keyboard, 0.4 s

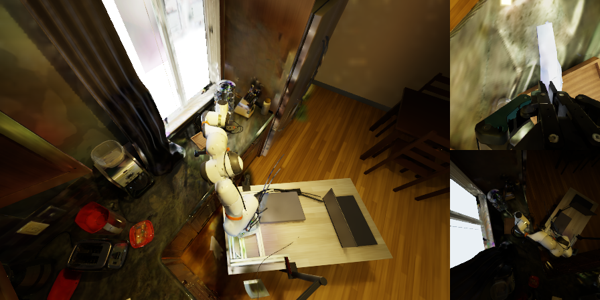R -28 1077 855, -3 100 1, -98 -3 -21, 9. Camera 1267, 0 84 54, 100 0 0

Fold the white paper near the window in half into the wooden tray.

> f1 x9
